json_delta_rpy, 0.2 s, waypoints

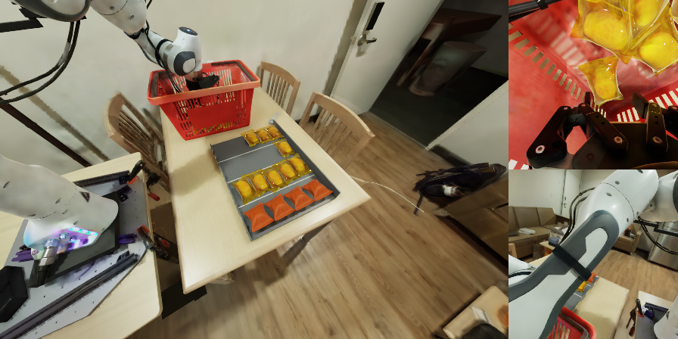R 487 458 102, -14 23 -96, -74 -67 -5, 66. Camera 385 -421 575, 29 53 -80, 88 -48 -1

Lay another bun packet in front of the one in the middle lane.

{"arm": {"position": {"x": 12.8, "y": 4.2, "z": -39.8}, "rotation": {"roll": 4.0, "pitch": -3.6, "yaw": 15.4}}}
